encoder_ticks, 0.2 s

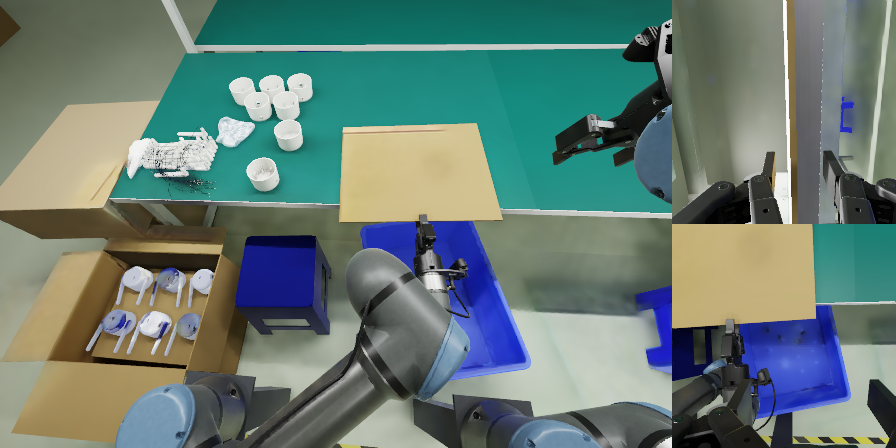R joints -78 -70 -105 -80 87 11, 432 -360 371, 26 1 -97, 1 -100 0, 87. L joints -140 -166 -84 69 144 89, 517 -182 -2, 100 7 -1, -1 1 -100, 39. Camera 85 -1 752, 48 8 -88, 8 -100 -5
1161,1248,858,1136,3043,2169,87,457,159,1098,2837,3682,3063,39

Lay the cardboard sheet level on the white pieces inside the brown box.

1171,1274,869,1103,3038,2179,87,469,154,1114,2827,3673,3066,40
